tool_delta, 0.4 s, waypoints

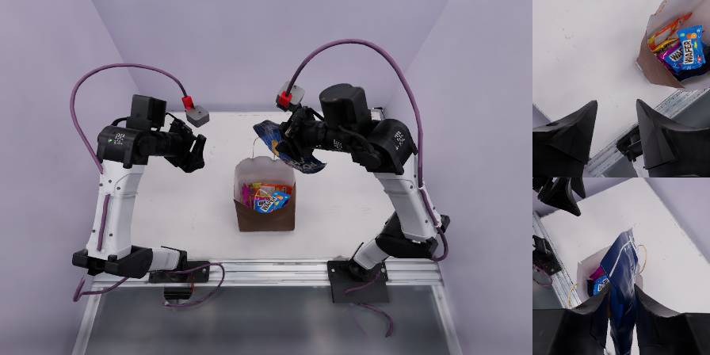R 40 506 382, -74 48 47, 51 -6 86, 27. L -197 612 408, 43 75 49, 76 -1 -65, 53. Camera 969, 0 87 49, 100 -1 0

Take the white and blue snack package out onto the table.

R500486510508499504489 L500500500500500500501
